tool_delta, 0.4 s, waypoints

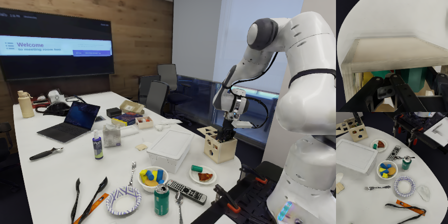R 358 546 942, -16 98 -10, -88 -19 -43, 39. Camera 662, 1 34 94, 100 -2 0

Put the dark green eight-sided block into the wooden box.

R494495509502497501461
